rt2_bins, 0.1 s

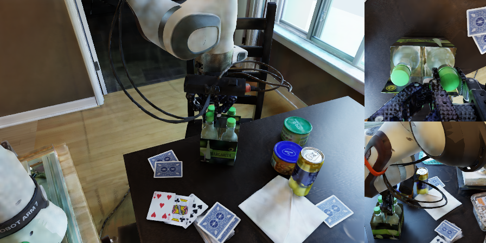R 499 34 166, -2 0 -100, -77 64 1, 25. Camera 162 -404 625, 37 66 -65, 85 -52 -4

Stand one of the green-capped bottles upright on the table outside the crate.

0 128 128 139 128 128 128 255
